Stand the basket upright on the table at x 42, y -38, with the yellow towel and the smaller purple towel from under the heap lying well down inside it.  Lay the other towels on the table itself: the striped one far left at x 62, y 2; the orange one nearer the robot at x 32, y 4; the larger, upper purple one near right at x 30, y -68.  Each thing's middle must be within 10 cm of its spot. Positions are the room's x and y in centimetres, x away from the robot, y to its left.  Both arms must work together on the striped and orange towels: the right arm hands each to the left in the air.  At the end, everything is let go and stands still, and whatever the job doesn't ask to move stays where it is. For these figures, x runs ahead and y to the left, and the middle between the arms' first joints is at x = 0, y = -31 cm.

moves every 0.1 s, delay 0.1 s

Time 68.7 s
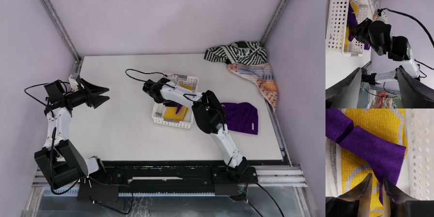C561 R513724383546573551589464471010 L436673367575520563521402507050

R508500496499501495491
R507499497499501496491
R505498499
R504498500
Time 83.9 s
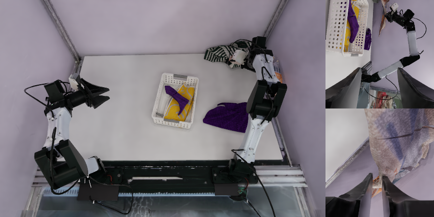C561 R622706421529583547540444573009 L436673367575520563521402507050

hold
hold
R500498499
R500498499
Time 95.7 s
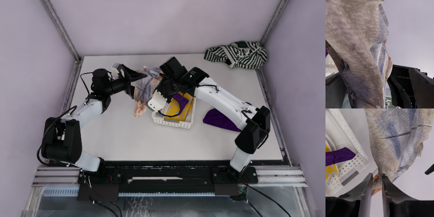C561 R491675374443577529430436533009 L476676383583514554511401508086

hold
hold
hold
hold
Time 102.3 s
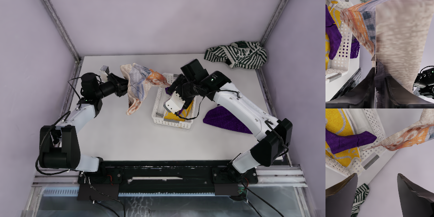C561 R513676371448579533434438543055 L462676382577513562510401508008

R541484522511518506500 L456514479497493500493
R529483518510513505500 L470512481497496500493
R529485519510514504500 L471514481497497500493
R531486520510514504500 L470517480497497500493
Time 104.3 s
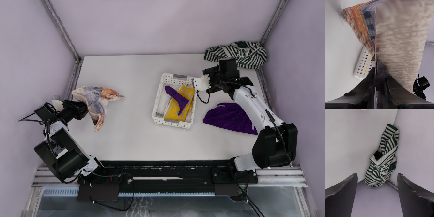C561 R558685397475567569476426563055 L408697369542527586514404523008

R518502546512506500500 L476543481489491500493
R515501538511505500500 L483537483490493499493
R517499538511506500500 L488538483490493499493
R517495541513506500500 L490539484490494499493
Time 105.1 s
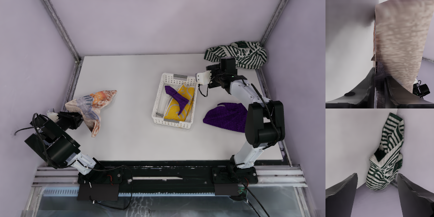C561 R568701415482565574483424563055 L395715365528540587513408538008

R522483553517509500500 L502539490491498501493
R520483544515508500500 L504533490492499500493
R522487543514509500500 L505531490493499499493
R522485544515509500500 L506528491493499500493
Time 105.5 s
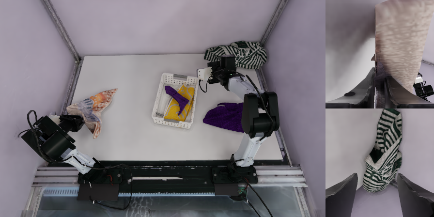C561 R571704424485561578486421560055 L394722364526544586514410542008

R524486552516510500500 L507530491493499500493
R521485543514508499500 L509526491493499499493
R522487541514509499500 L509519491495500499493
R522486542514509499500 L508512492496500498493
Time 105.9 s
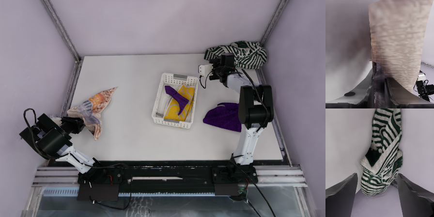C561 R575709434490558581490419557055 L393728364524548585515412545008

R524488550515510499500 L509510492496501498493
R522487540514509499500 L510510491496501497493
R521494535513509499500 L510510491496501497493
R518498534514510500500 L510509491496501497493
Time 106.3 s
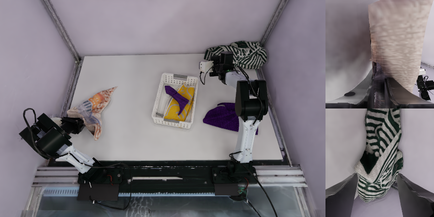C561 R580715444495555583494416555055 L393729364523548584516412546008

R516499538515510500500 L509507493497500497493
R514507537515511500500 L507504495497500497493
R513511532514511499500 L504502497498500497493
R511505529515510499500 L502500499
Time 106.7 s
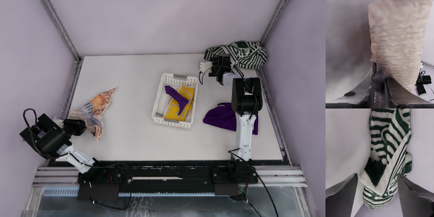C561 R582724450500552585497415552055 L395731362524550583514413548008

R511501525515509499500
R508495522514508499500
R506494519513507499500 L499498501
R504499515510505499500 L499498501
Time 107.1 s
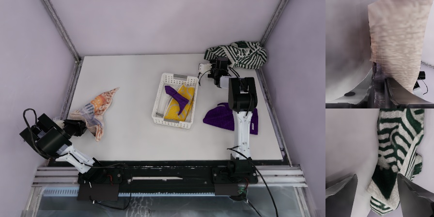C561 R585731456506546589501411546055 L395731362525551583513414549008

R502503510507504499500 L499498502
R501506507505503499500 L499498502
R500510504503502499500 L499498502
R500513503 L499498502
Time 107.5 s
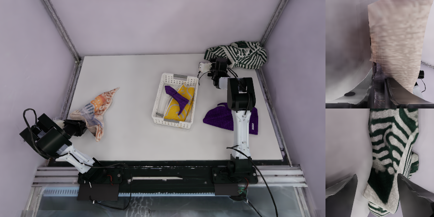C561 R585731458508540591501408540055 L395731362525551583513414549008

R499516502 L499498502
R500519501 L499498502
R500520500 L499498501
R499520498497502499500 L499498501
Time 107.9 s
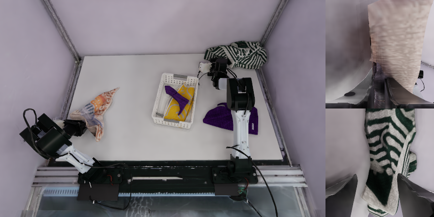C561 R586731459509537593502407537055 L395731362525551583513414549008

R499520498496501499500 L499498501
R499520497495501499500 L499498501
R499520497495501499500 L499498501
R499520497495501499500 L499498501
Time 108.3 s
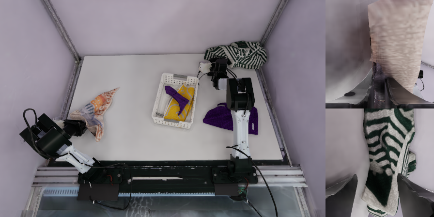C561 R586731459509535593502407535055 L395731362525551583513414549008

R499520496495501500500 L499498501
R499519495495501500500 L499499501
R499520495494500500500 L499499501
R499520495494500500500
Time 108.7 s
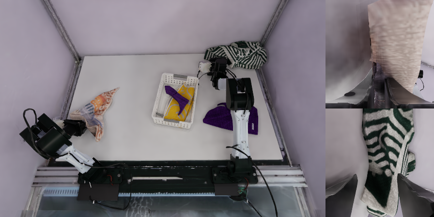C561 R586731460510535593501406535055 L395731362525551583513414549008

R499520502494500500500 L499499501501500501528
R500519508494500500500 L500499501501500500528
R500519514494500500500 L500499501501500500525
R500520515493500500500
R501520515493500500500 L497499491
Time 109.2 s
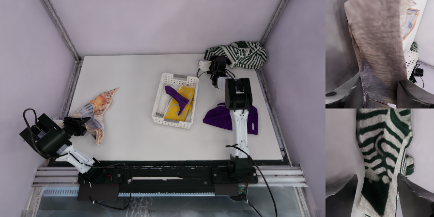C561 R586731464510534594501406534055 L395731362525551583513414549035

R501520515493500501500 L494499481
R501520515493500501500 L492499468
R501520515492500501500 L490499458
R501520508492499501500 L495487460500502503500
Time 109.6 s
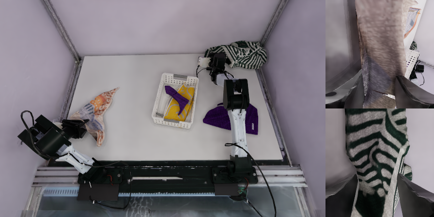C561 R586731471511533594501406533055 L393731357524550583512413549035

R501521501493499501500 L503475464501505506500
R500520499495497502500 L513461478501507508500
R499520499496497502500 L517455489501506509500
R499520499496497502500 L520457496500505507500
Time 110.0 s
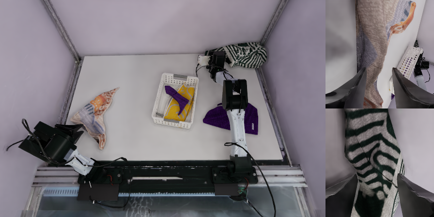C561 R586731472513536592501407537055 L390721349520550584522414546035

R499520499496497502500 L520462498498504505500
R500520499496497502500 L518470499497503503500
R500520499497497502500 L514477498495501501500
R500520499497497502500 L511484497494499500500
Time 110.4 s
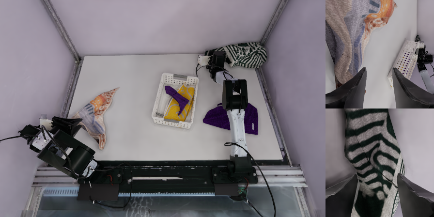C561 R586731472513537592501407537055 L394708351520548585533415541035

R499520499497497502500 L508489496494498500500
R499520499497497502500 L506492496494498500500
R499520499497497502500 L504494496495498500500
R500520499497497502500 L503495497495498500500
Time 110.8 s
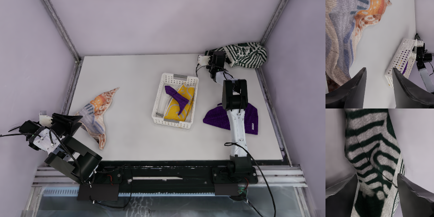C561 R586731472513537592501407537055 L396703351519549585534416541035

R500520499497497502500 L503496497495498501500
R500520499497497502500 L503496497495498501500
R500520499497497502500 L502495497496498502500
R500520499497497502500 L501496497496498501500
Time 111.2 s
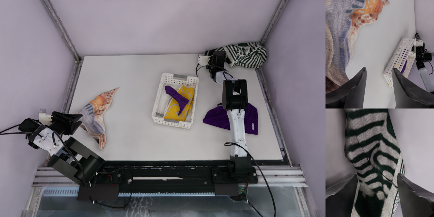C561 R586731472513537592501407537055 L397701351519550585535416541035

R500520499497497502500 L500500497496498501500
R499520499497497502500 L500502497495498500500
R499520499497497502500 L500504496495498500500
R499520499497497502500 L500504496495498500500
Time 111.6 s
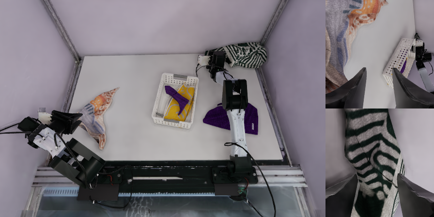C561 R586731472513537592501407537055 L397700351519550585536416541035

R500520499497497502500 L499504496496498500500
R500520499497497502500 L499504497496498501500
R500520499497497502500 L499503497497499501500
R499520499497497502500 L499502498
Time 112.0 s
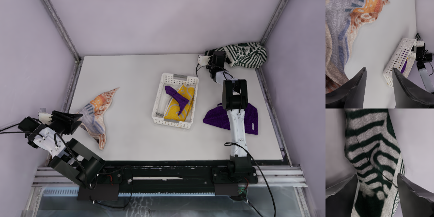C561 R586731472513537592501407537055 L397701351518552583535417544035

R500520499497497502500
R500520499497497502500
R500520499497497502460
R499521499497497502460
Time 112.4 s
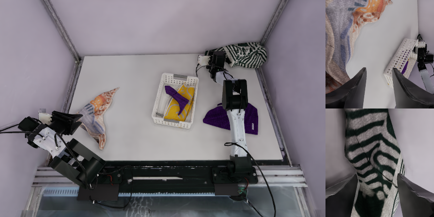C561 R586732472513538592501408538045 L397701350518553583535418545035

R499517500498497502460
R499507503501496503481
R499508503501496503483
R499508503501496503483
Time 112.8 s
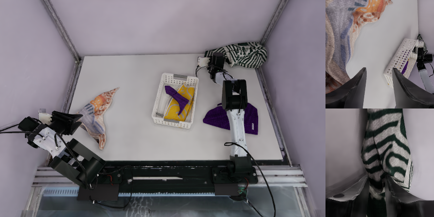C561 R586735471514540591500409541018 L397701350518553583535418545035

R497508503501496503484
R497509503501496503490
R497502502501496503490
R498495500501496503490
R498485498501496503490
R498476496501496503490
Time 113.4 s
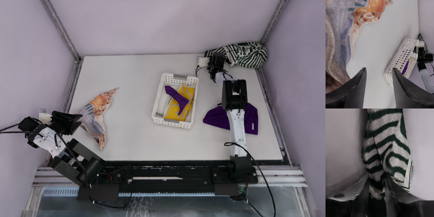C561 R586735471514540591500409540018 L397701350518553583535418545035

R498470495501496503490
R499463494501497502490
R502464496
R503465498503499501490
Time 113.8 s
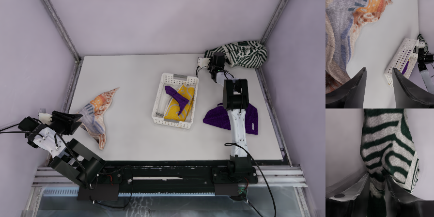C561 R586734470511542590501410543017 L397701350518553583536418545035

R504465501504500501490
R504465501505500501490
R504465501505500501490
R504465501505500501490
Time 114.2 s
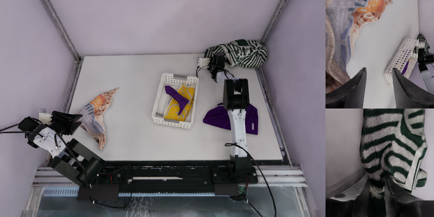C561 R585734469510544589501410544016 L397701350518553583536418545035

R503466502505500500490
R501468504506500500490
R501471506507500499490
R501475506507500499490
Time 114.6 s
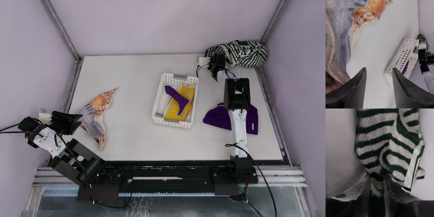C561 R585732468509545589502411545015 L397701350518553583536418545035

R501479506506500499490
R501483506506500499490
R501486505505500499490
R501488505505500499490
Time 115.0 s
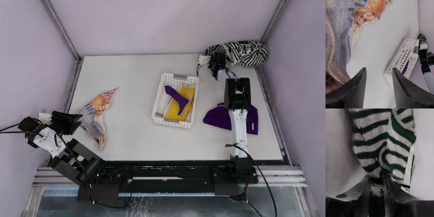C561 R585729468509544589502410544014 L397701350518553583536418545035

R501489504504500500490
R501490504504500500490
R501492503
R501492503
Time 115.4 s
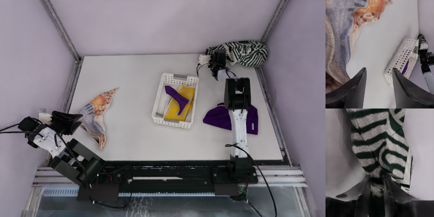C561 R585728469509542590502409542014 L397701350518553583536418545035

R501494502
R500495502
R501496501
R501496501
